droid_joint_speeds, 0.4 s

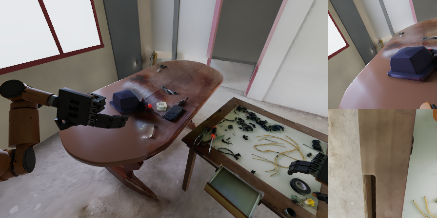R joints 64 -24 37 50 -122 -88 3, 430 -706 47, 7 -14 -99, -99 -8 -5, 96, tips -95 -64 157, -136 -163 151, -113 -184 148, -37 -90 42, -19 -109 35. L joints -111 -68 -134 95 -97 -118 -51, 630 314 305, 85 0 -53, 16 -95 27, 151, tips -94 46 167, -183 208 115, -160 232 110, -37 91 42, -19 109 35. Torso joints 500. Base. Camera 91 -2 740, 80 0 -60, 2 -100 1

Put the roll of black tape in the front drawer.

[0.14, -0.13, -0.06, -0.17, -0.07, 0.01, 0.04, 0.36, 0.000, 0.000, 0.000, 0.000, 0.000, 0.000, 0.000, 0.000, 0.000, 0.000, 0.000, 0.000, 0.000, 0.000, 0.000, 0.00, 0.00, 0.00, 0.00, 0.00, 0.00, 0.00, 0.00, 0.000, 0.000, 0.000, 0.000, 0.000, 0.000, 0.000, 0.000, 0.000, 0.000, 0.000, 0.000, 0.000, 0.000, 0.000, 0.000, 0.000, 0.000, 0.000]
